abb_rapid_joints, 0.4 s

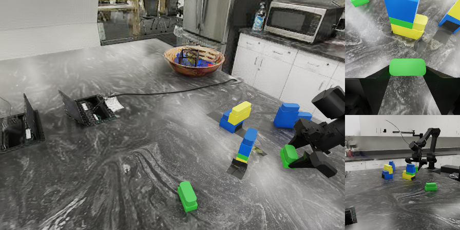R joints -5 77 37 -18 -13 -21, 310 14 49, 52 19 -84, 35 -94 0, 58. Camera 386 575 494, 43 -69 -58, -84 -55 4
MoveAbsJ [-4.5,77.5,36.7,-18.3,-13.2,-21.1], vmax, fine, tool0;
g_MoveTo 58.2;

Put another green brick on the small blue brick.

MoveAbsJ [7.7,83.3,57.5,-31.7,0.7,0.4], vmax, fine, tool0;
g_MoveTo 16.8;
